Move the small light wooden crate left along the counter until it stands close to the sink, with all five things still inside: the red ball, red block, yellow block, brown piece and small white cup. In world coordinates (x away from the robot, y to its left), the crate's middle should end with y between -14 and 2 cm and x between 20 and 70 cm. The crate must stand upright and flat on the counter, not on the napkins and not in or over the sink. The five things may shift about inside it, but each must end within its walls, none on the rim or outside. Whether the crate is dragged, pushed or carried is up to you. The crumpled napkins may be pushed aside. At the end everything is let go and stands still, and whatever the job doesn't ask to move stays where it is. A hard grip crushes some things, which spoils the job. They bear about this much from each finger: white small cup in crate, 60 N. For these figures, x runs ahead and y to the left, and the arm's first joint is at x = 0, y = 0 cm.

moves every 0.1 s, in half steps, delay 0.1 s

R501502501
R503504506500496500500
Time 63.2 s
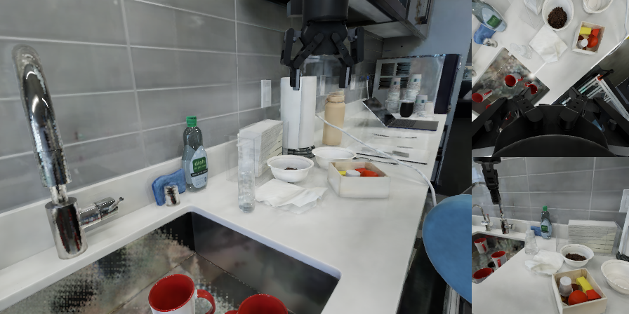C518 R540512375501600502600499509085

R505510511500492500500
R509518519500488500500
R513524526499486499500
R516530532499482499500
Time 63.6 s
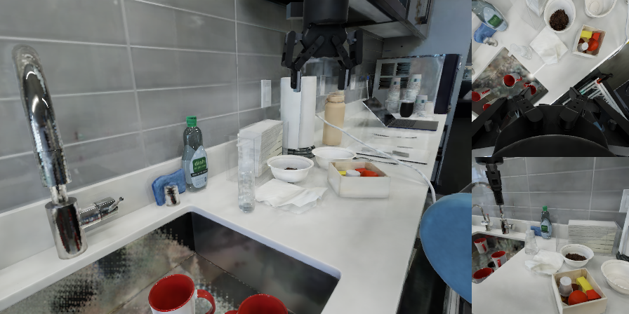C518 R541514378500600503599499515085

R519534535497478500500
R524540537497474500500
R528544542497472500500
R533548543499470499500
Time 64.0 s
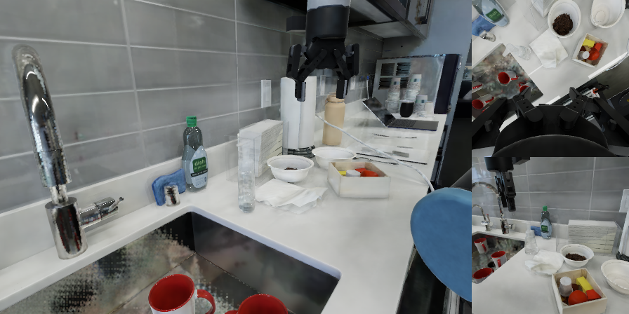C518 R545519385500600502595499530085

R537550545499468499500
R541552544499464499500
R545554545497464500500
R550558544497462500500
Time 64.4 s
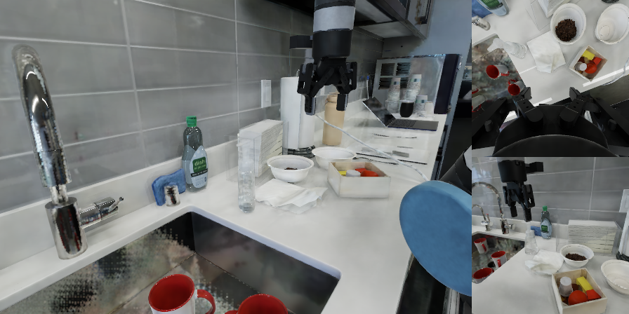C518 R552528394500600502586499551085

R551558543497462500500
R554560537499460499500
R556558536497460500500
R560560531497460500500
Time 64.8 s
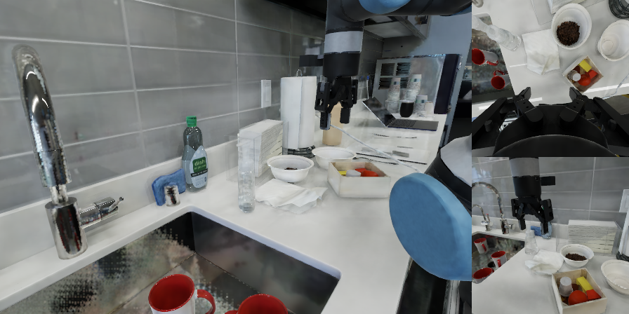C518 R562537402500600502571498570085

R560558529497460500500
R560558523499462499500
R557556520497462500500
R559556516497464500500
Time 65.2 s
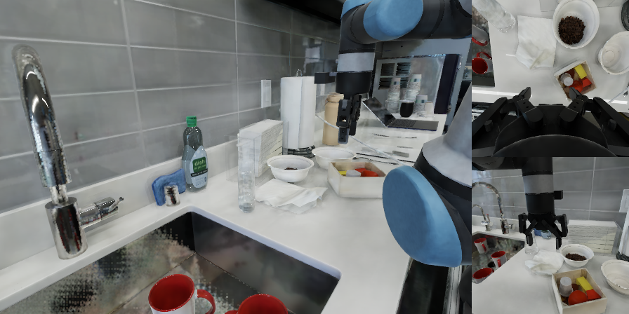C518 R572547407501600501552499586085

R558552512497464500500
R554550507499466501500
R551546504499468501500
R547544503499470501500
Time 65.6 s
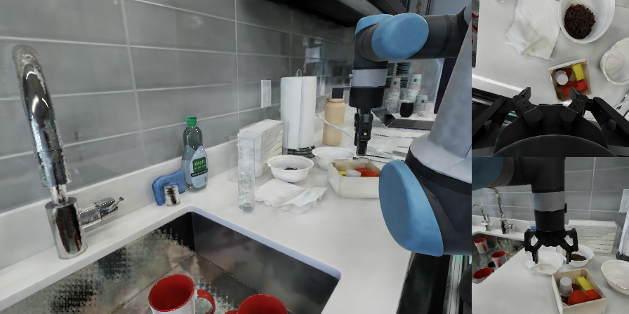C518 R582555409500600501531499595085

R544540500497472500500
R538536497497474500500
R534532495497478500500
R528528495500482500500
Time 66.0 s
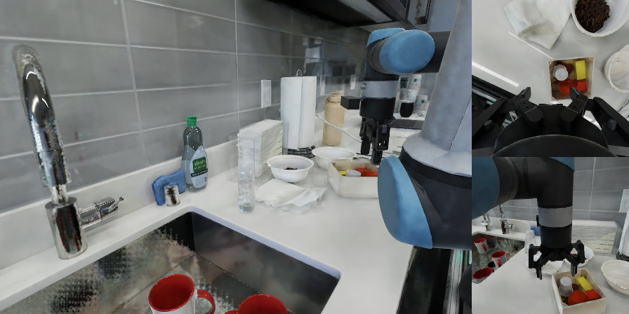C518 R590561410500600500515500599085

R523524495499486501500
R517518495499490501500
R509514495497494500500
R503510494
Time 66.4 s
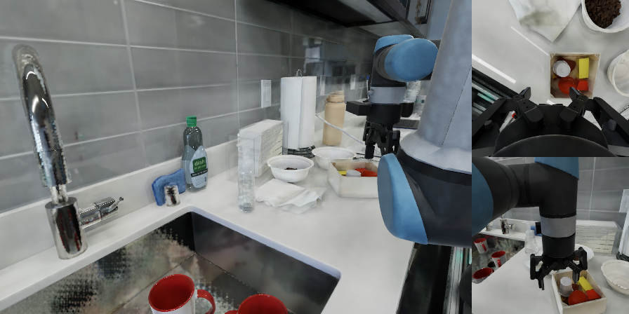C518 R593563410500600501508499600085

R500506494
R499504496
R499504496
R500504497
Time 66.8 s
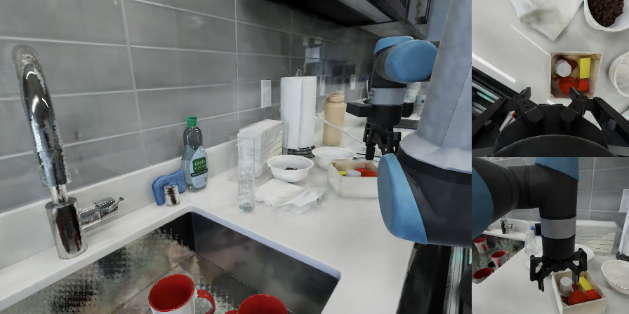C518 R593564410500600500508500600085

hold
hold
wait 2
R503508500500500500460
R503514500500500500460
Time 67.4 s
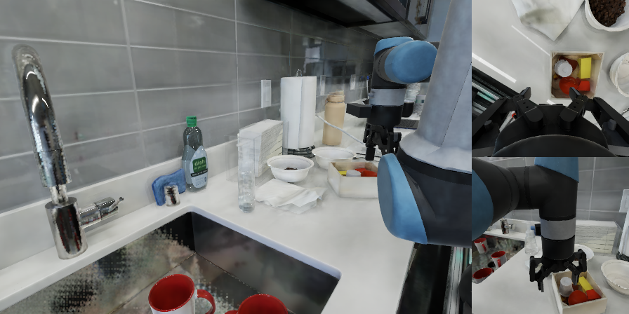C518 R593565409500600500508500600085

R506518500500502500460
R506518500500502500460
R506518500500502500470
R503520500500500500482
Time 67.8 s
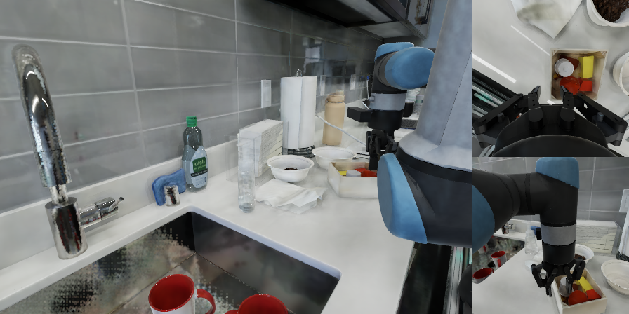C518 R594568409500600500508500600031

R503524500500500500495
R500528500
R500528500
R500526500
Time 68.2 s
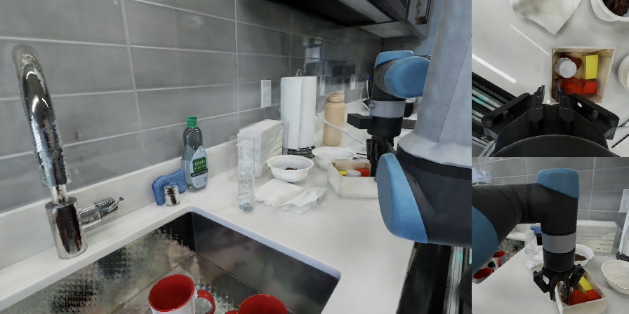C518 R594573409500600500508500600026

R500520500
R500512500
hold
R500498500
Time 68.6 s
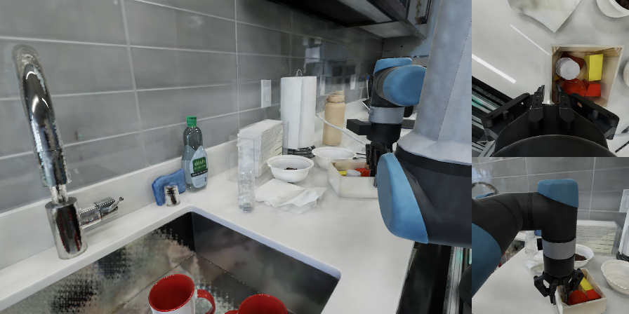C518 R594575409500600500508500600026

R500498500500500500475
R500498500500500500475
R501498501500500500475
R501498501500500500490
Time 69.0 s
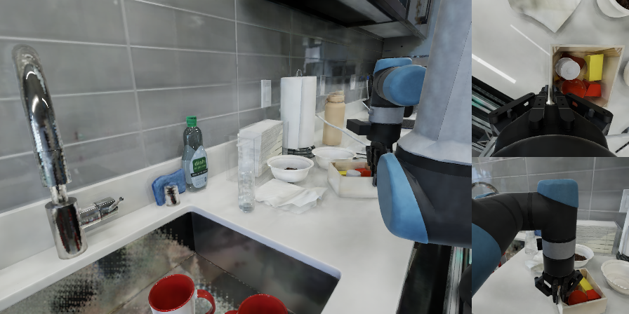C518 R594575409500600500508500600005

R501498501500500500495
R500498500501500501495
R500498500501500501495
hold
hold
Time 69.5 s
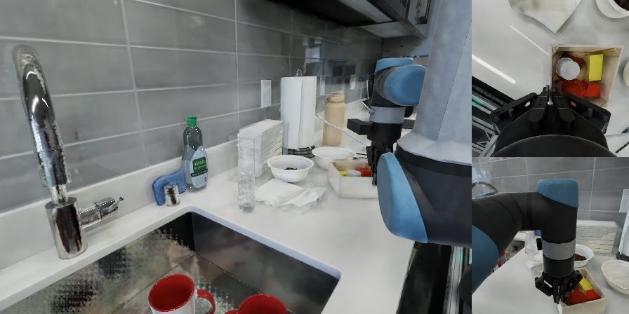C518 R594575409499600500508500600005

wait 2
R499490501
R499480501
R500456503
R500440500
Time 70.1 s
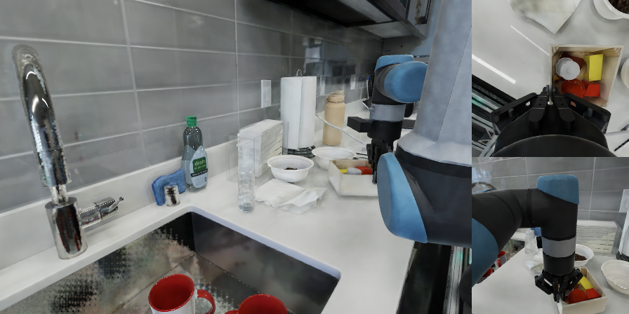C518 R594572409499600500508500600005

R501424501
R500420500
R500446503
R499476501
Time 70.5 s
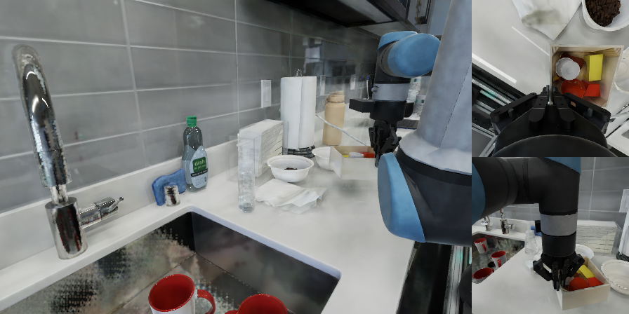C518 R594559409499600500508500600005

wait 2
R494500497
R483500488500504500495
R467500474500510500495
R449500457500516500495
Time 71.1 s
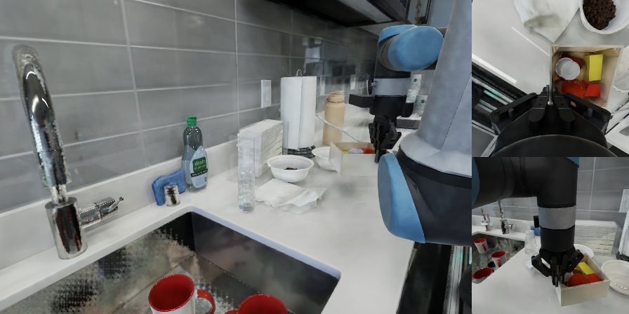C518 R593559408499600500510500600005

R437502442500520500495
R427504429499524499495
R423508416499528499495
R423512407500530500495
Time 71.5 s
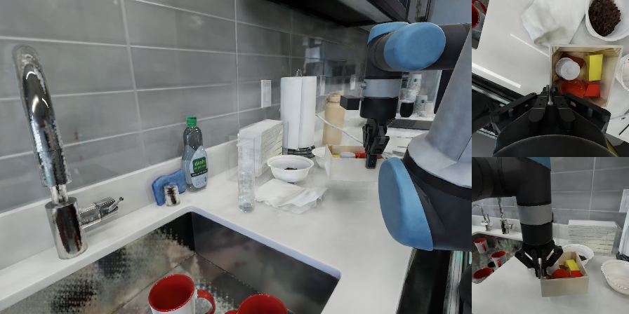C518 R580559396500600500525500597005

R428516400500530500495
R432518396500532500495
R439522395500532500495
R449526397500532500495
